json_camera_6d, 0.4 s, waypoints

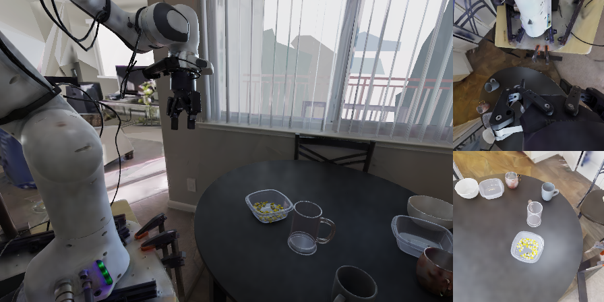R -131 -62 694, -2 100 3, -67 -4 74, 89. Camera 611, 1 -92 -38
{"arm": {"position": [-0.131, -0.062, 0.694], "rotation": [-0.743, 0.003, -0.669, -0.669, -0.039, 0.743], "gripper": 0.089}}

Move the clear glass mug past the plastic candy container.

{"arm": {"position": [-0.096, -0.042, 0.700], "rotation": [-0.743, 0.024, -0.669, -0.669, -0.059, 0.741], "gripper": 0.046}}
